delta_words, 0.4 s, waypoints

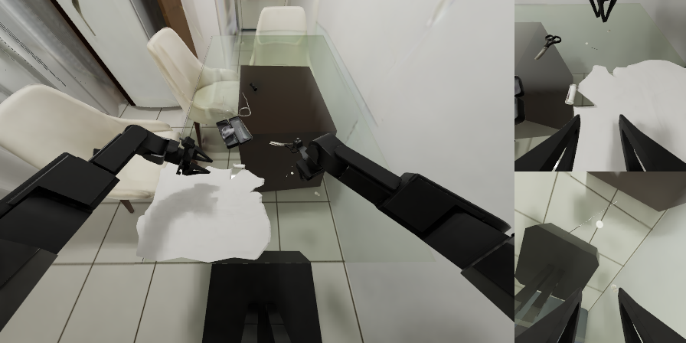R 186 525 289, 0 100 0, 87 0 49, 42. L -176 486 308, 84 54 -4, -4 0 -100, 44. Base. Camera 609, 0 86 51, 100 0 0

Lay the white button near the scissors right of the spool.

R right 0 tipaway 0 open 1 L open 1 B518508500
